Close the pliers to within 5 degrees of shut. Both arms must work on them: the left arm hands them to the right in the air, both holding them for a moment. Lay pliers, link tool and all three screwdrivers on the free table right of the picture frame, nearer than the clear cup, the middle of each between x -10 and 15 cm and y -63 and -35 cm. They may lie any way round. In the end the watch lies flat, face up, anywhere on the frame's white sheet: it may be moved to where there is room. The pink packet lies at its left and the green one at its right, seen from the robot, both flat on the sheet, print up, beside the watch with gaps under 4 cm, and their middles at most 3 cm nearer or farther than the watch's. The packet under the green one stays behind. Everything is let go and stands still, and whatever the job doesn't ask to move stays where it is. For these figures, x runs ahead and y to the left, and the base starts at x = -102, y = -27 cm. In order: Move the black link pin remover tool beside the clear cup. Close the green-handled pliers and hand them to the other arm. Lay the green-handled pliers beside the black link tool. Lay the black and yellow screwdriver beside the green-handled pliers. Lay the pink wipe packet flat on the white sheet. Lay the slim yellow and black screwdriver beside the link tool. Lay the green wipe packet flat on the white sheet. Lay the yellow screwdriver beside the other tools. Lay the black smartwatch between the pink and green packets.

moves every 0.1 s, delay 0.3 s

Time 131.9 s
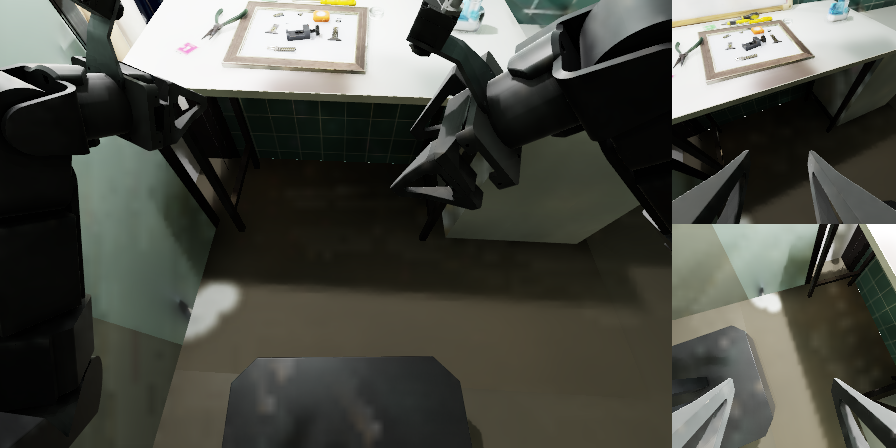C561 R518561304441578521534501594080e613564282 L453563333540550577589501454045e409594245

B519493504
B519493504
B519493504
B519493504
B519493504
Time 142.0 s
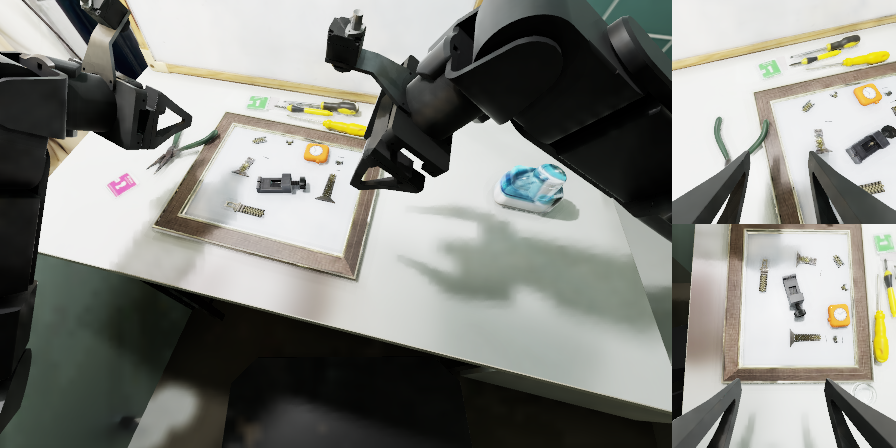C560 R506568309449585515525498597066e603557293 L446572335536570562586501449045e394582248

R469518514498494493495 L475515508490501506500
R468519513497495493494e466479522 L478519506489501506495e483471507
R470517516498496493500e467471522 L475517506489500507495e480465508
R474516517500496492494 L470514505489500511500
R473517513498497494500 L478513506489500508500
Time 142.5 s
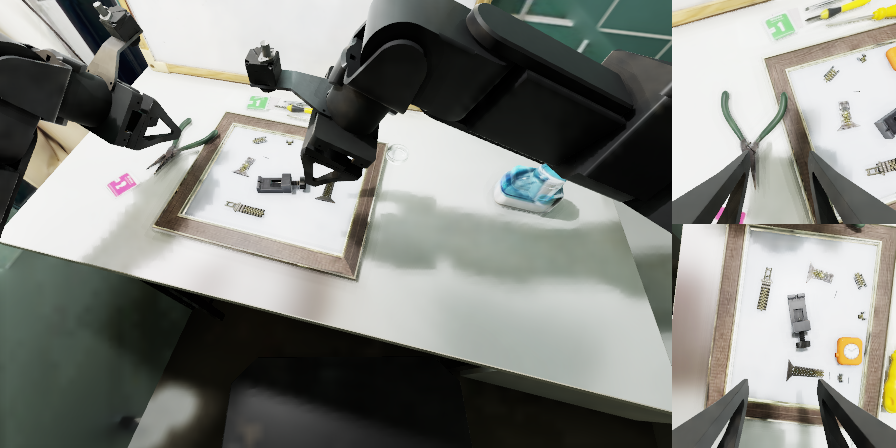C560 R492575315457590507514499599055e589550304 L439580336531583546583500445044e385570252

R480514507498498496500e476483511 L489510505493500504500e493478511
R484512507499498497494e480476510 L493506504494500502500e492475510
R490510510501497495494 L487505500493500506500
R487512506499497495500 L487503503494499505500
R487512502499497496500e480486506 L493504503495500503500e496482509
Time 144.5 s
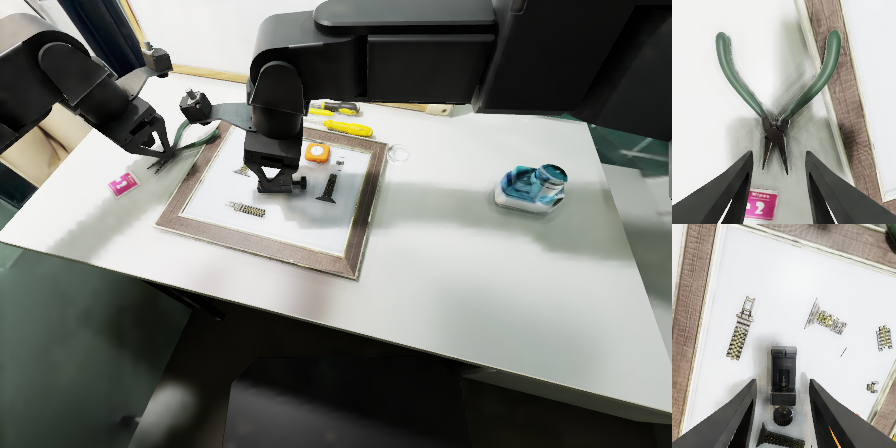C560 R476589323475597500499500600042e565528315 L429592338512598516581499441040e378545265

hold
hold
R499506500500501501500 L500506499500501500500
R499511500 L501512499501503500500
R500511499 L499512498
R501511498 L499513496e498489502
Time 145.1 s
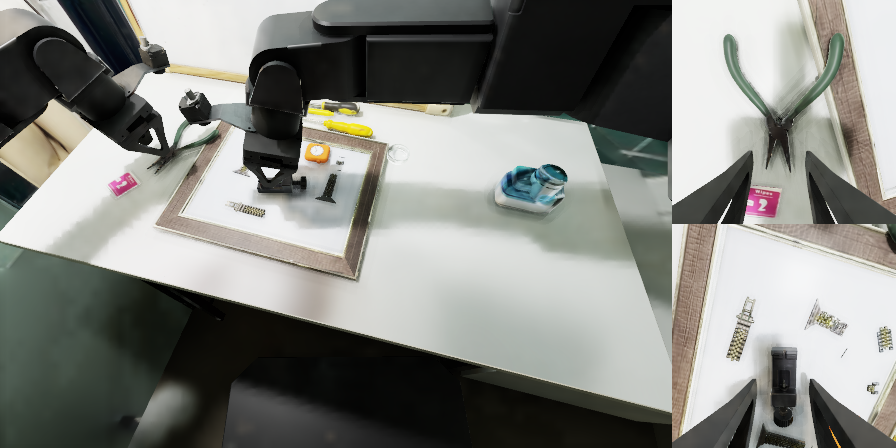C560 R475589323474597500499500600042e565528315 L428591338513598517581500441040e378544265

R500513497 L499515496e498487503
R500515497e498505500 L497512496
R500511497e498502500 L499504501
R501509498 L500507499
R500508498 L501509499e500494504
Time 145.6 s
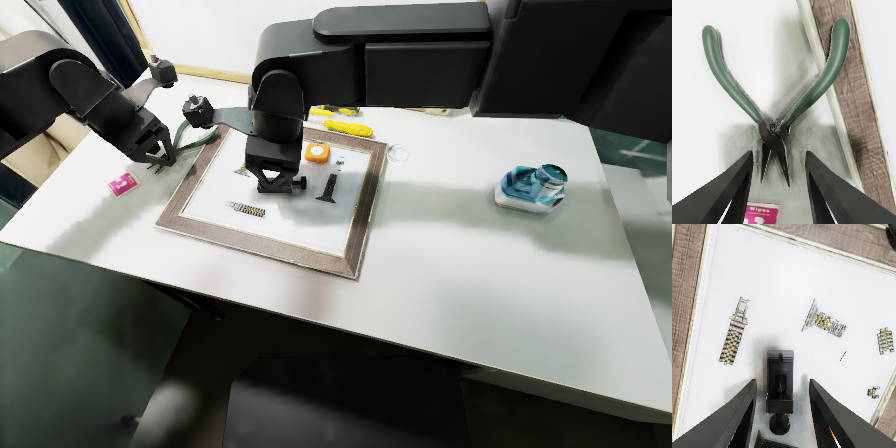C560 R475592323474596501499499600042e564529315 L429596338513598517579500439040e377542265

R500511499 L501511498e500493504
R500510498 L498508498
R500509497 L498504500
R500507496 L500503499
R500506497 L500503499
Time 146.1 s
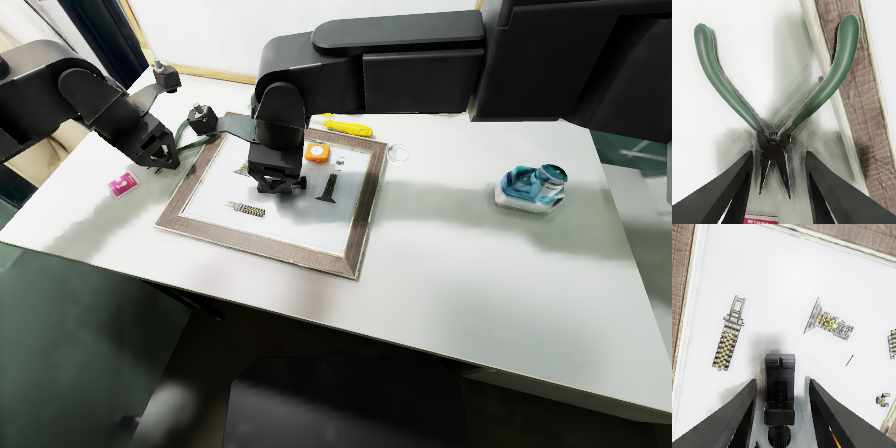C560 R475595324474597501500499600042e564529315 L429598338513598517579500439040e377540266

R500506497 L500503499
R500504497 L500503499
R500502499 L500503499
L500503499
L500503499
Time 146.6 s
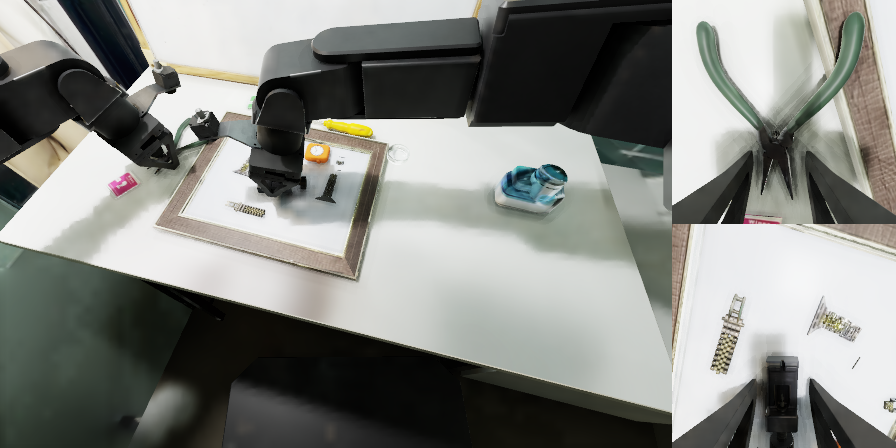C560 R475596323474597500500500600042e564530315 L429599338513598517579500439040e377540266

L500503499
L500502499
L500502499
L500502499
L500502499
R500500500500501500460 L500502499499500500460
R500500500500501500460 L500502499499501500460
R500500499500500500472 L500501499500500500475
R500500499500500500477 L500501500500500500485
R500500499500500500477 L500500500500500500486
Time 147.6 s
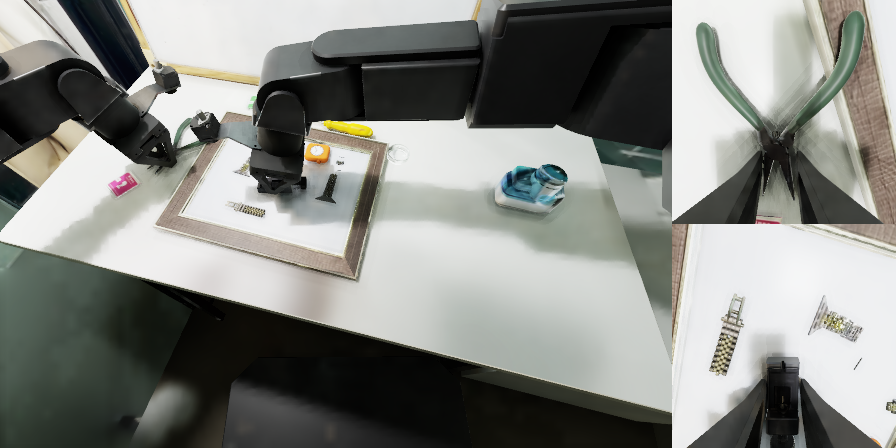C560 R475597323474597500500500600025e564531315 L429599338514598517579500439020e377540266

R500500499500500500477 L501500500500500500486
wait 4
R500495500 L501496500
R500490500 L500492500
R500485500 L501488501
R500482499 L501485501
R502472500501501501490 L502478502502504498490e496483500
R504462502502502502490 L502472503503508497490e495479500
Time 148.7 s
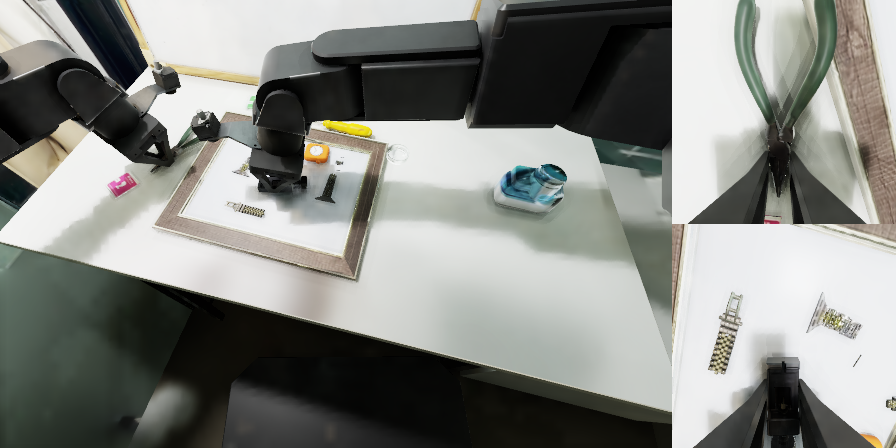C560 R476596323475597500501500600023e564530315 L428599338513598516579500439015e377539266

R516466499502502503490 L499469503504512498490
R531477498502502502490 L502473501503514496490
R539487494501502501490e540485494 L505477501503515496490
R537488493e538484492 L506479501503514496490
R538490492501500500490 L513481497503514495490e499487503
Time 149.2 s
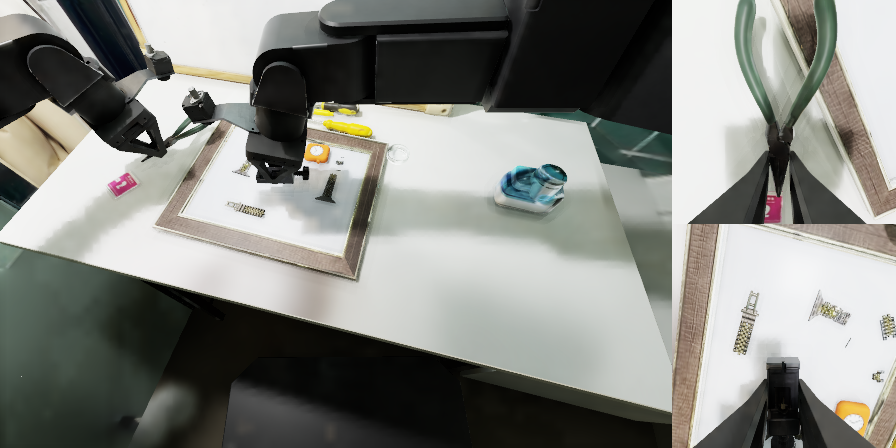C560 R479588321475597500504501600023e568527315 L430591337518597514570497429015e376534266

R539495491500502500490 L519482494503515496490e500487504
R540496491 L522485491503515497490
R539496490501501500490 L528488488503515496490
R538496490501502500490 L534489485503517495490
R538496490 L538489485503518495490
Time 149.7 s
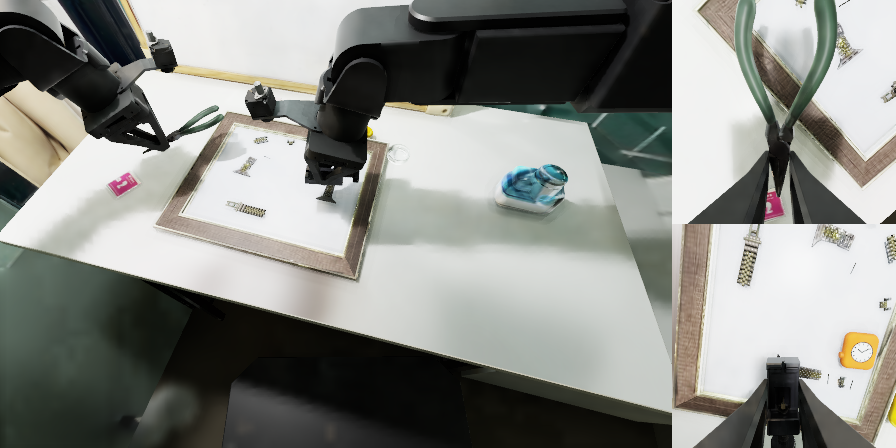C560 R497585318474597501508501600023e586524311 L435586334527596510549495413015e376530268

R538497490501502500490 L539489486503519495490
R539498491 L539489486503520494490e509496516
R538500490500501500490 L536489486503520494490e509495516
R538502491500502500490 L534488486503520495490
R530512493500503500490 L536490486502519495490
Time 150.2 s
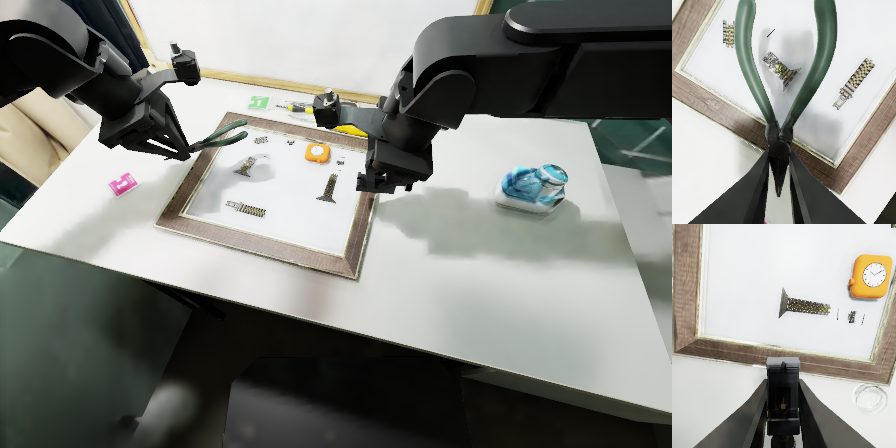C560 R515585314474597503512500599023e603522303 L447584328534594504526495403015e378531271

R522521493500503500490 L535490486502518495490
R512519491 L525490490502513496490
R507514493 L522490491503512496490
R502510498500501500490 L523490490503513496490
R503512498 L525489491503513496490
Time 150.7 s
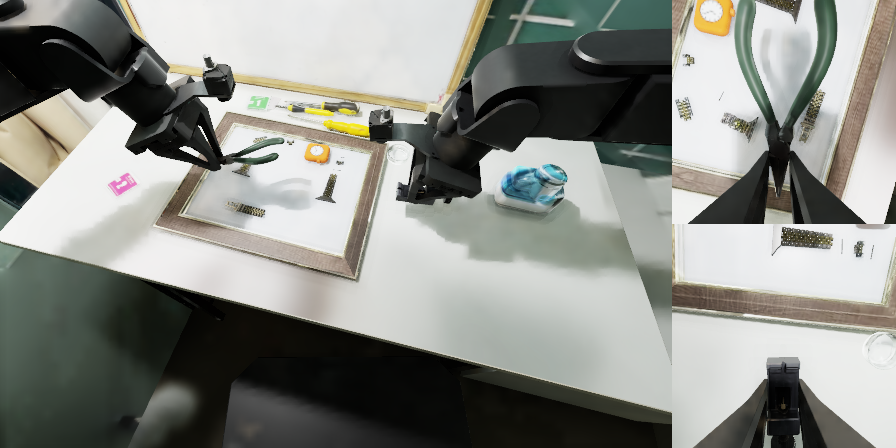C560 R528590312474596505517499599023e615523295 L459583322540592495498496400015e382531277

R502509498 L519490494503509497490
R502505500 L515491495502508498490
R502504501 L514491494502508498490
R502505501 L516491495503508497490
R502505501 L514492495503508497490
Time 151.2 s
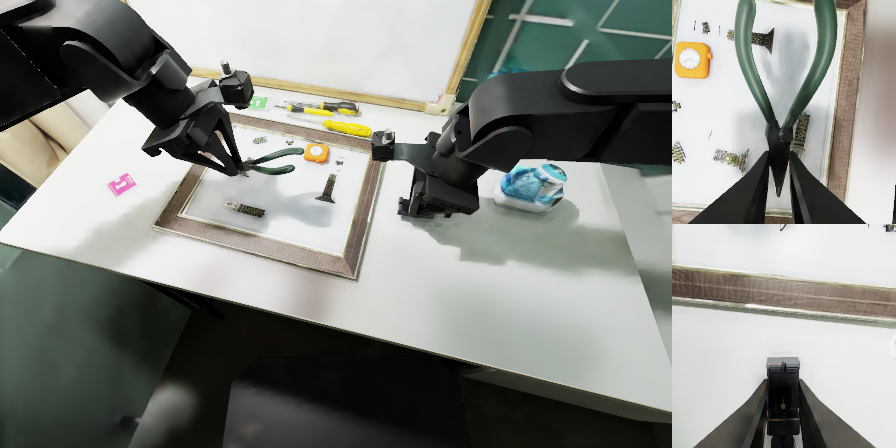C560 R529595311474596505517500599023e615526294 L466582319542590490484497401015e385533281

R503505502 L513492495502508497490
R503505503 L514492495502508498490
R503504503 L512492498502505498490
R503503503 L509492499502503498490
R503503503 L507492498502502499490
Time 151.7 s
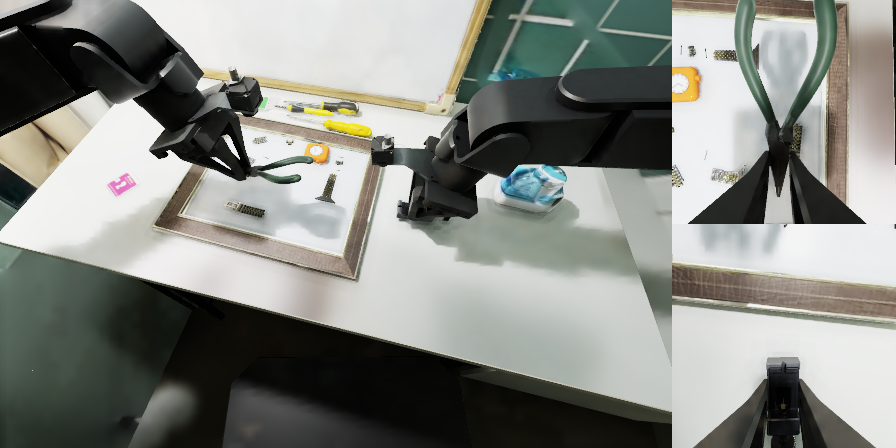C560 R529597310474596505517500599023e615527294 L470582316543589486474498403015e387533283

R503503503500501499519 L507493499502502499490
R503502503500501499519 L506493498502503499490
R502501503500501500517 L507492497502503499490
R501501502 L507493498502503499490
L507492498502503498490
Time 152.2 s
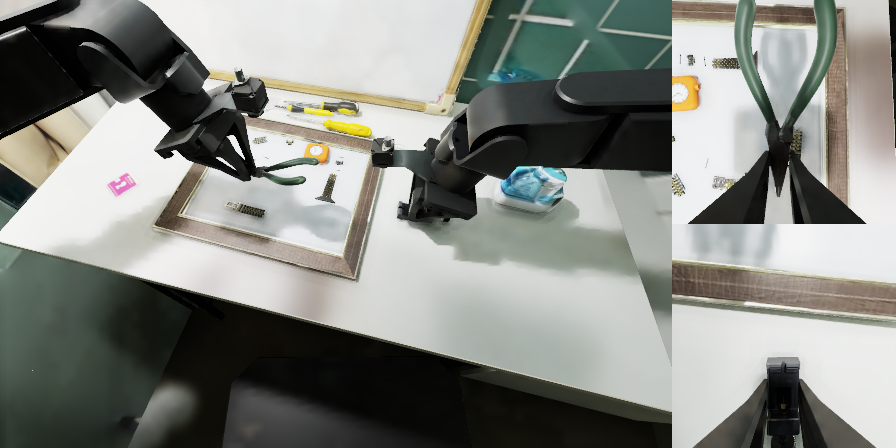C560 R529597310474596505517500599031e615527294 L471581316544589486472498404015e388534284

L505494498502502499490
L502496499
L501497499
hold
hold
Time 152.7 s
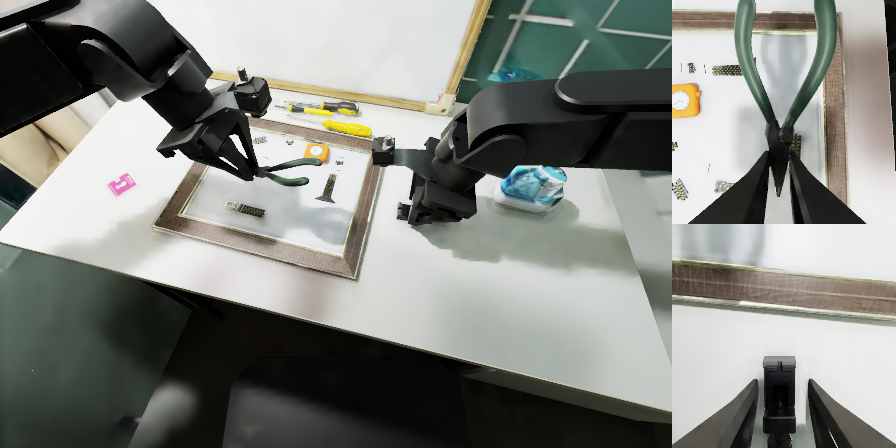C560 R529598311474596505518500598040e615527294 L472580315544589486470499405015e388533284

hold
R500495500
R500490500
R499485500
R498482501
R496474502502501507500
R494466501502503513500
R487464499502505515509
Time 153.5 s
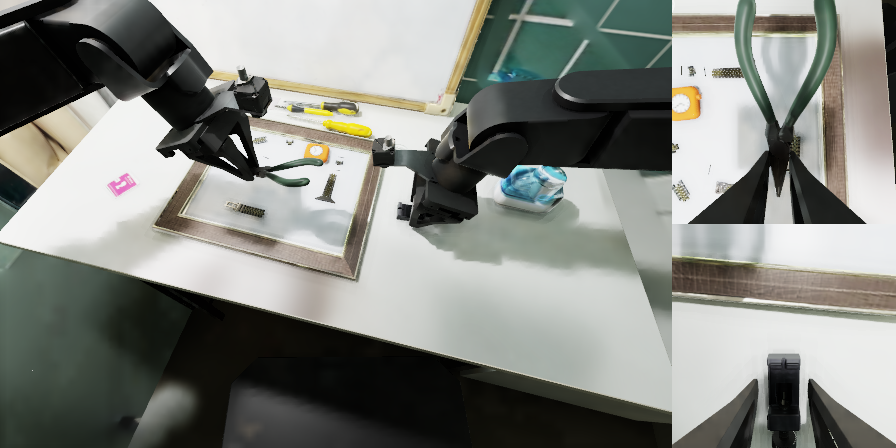C560 R530597310475597502518502598040e615527294 L473580315544589486470500405015e388533285

R477465499503505515509
R468468495502503515512
R466471492501503514508
R463473490501502515512e492516506
R460475486500501516509e490521506
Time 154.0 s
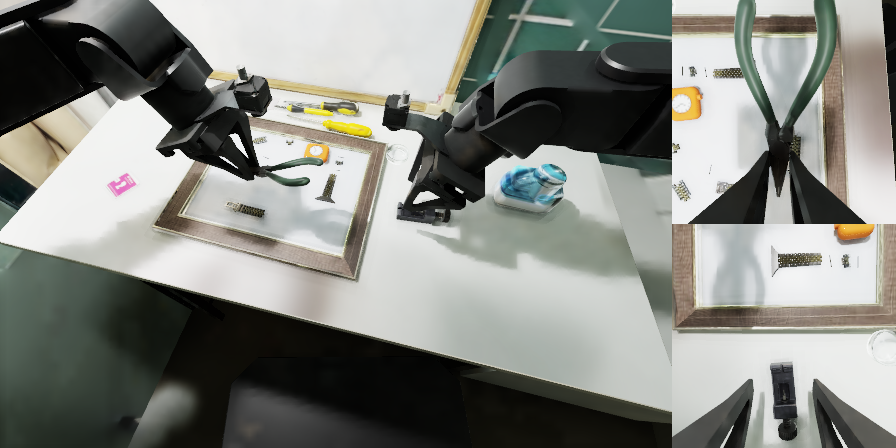C560 R525586312458590507528506596049e619526291 L473580315544589486470500405015e388533284

R462477487500502516513
R462475489501502516509
R462478489500502516513
R465483489500501515509
R475488489500500510505
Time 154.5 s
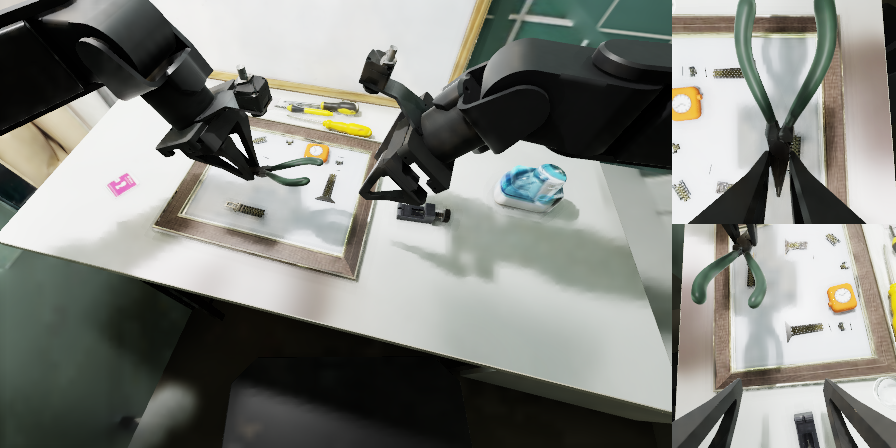C560 R510576312438578513536513592068e616532293 L473580315544589486470500405015e388533284

R480492492500499505500
R480493494501498503500
R479494495501497503500
R487496497e490509505
R491499500e492509503
